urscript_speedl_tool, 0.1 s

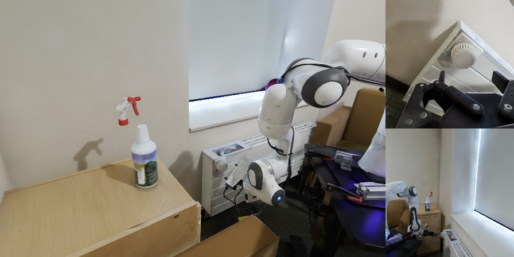R 209 641 908, -37 27 89, 65 -61 45, 88. Camera 486, 0 39 92, 100 0 0

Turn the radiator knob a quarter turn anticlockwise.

speedl(in_tool([0.006, 0.003, 0.000, 0.00, 0.00, 0.00]), a=5)
rq_move(1)
